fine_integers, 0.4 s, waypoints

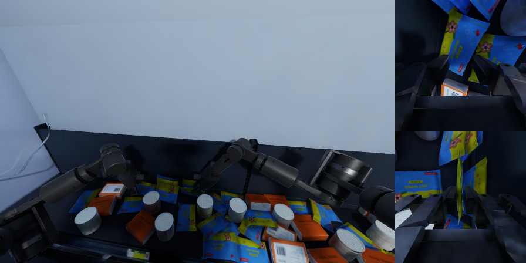R 603 6 76, 27 43 -86, 96 -13 24, 14. L 626 310 62, 35 1 -94, -92 -17 -34, 43. Base. Camera 107 -1 653, 90 -1 -44, 0 -100 1
60345,619,7562,-21293,-19745,-7721,1395,62555,31013,6162,-22039,18508,-3813,4297,0,0,0

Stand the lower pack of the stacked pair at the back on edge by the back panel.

60897,594,7954,-21339,-20176,-8624,2342,62499,30857,5316,-22065,18536,-3885,4366,-4,1,6
